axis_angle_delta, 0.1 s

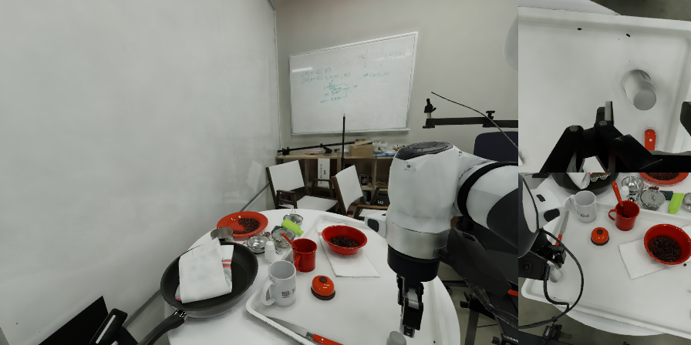R 366 138 126, -2 -2 -100, -7 100 -2, 66. Camera 406 559 528, 55 -80 -25, -83 -55 -7

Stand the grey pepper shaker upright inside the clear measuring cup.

position: 0.6 0.7 -1.0; rotation: 0.61 -0.57 -0.55 1.8; gripper: 6.6
